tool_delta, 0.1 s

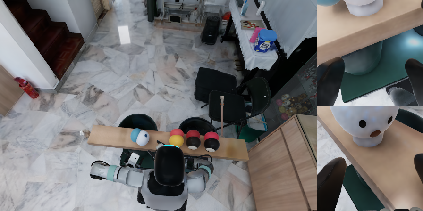R -18 1048 389, -68 36 64, 67 -4 74, 75. L -127 1072 335, 28 55 79, 88 18 -43, 68. Camera 1869, 1 82 57, 100 -1 0

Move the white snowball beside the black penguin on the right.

R499492503504504502501 L498501499499499501501
